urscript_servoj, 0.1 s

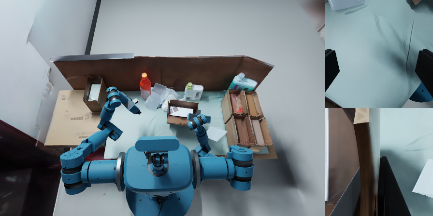R joints 127 -108 55 118 -17 -138 -144, 410 -277 189, 46 -7 -89, -19 -98 -2, 3. L joints -132 -102 128 -118 -38 133 -21, 448 147 269, 12 -32 -94, -78 -61 11, 72. Camera -166 -8 1396, 48 -2 -88, -3 -100 1
servoj([2.2162, -1.8847, 0.9546, 2.0639, -0.3032, -2.4059, -2.5192]) # right
rq_move(245) # right
servoj([-2.3066, -1.7811, 2.2287, -2.0610, -0.6714, 2.3237, -0.3629]) # left
rq_move(0) # left

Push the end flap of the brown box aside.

servoj([2.1495, -1.9259, 0.8792, 2.0316, -0.2618, -2.3102, -2.5406]) # right
rq_move(255) # right
servoj([-2.2934, -1.7748, 2.3626, -2.1002, -0.7270, 2.2048, -0.3568]) # left
